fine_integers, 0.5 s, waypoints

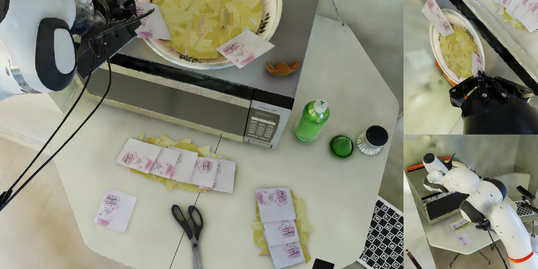R 821 147 396, 57 -24 -78, -56 59 -59, 6. Camera 372 -212 1218, 31 14 -94, 38 -92 -2
82086,14713,39624,-10652,23803,-6645,626

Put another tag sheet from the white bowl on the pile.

82802,13842,45066,-10633,23803,-6665,46
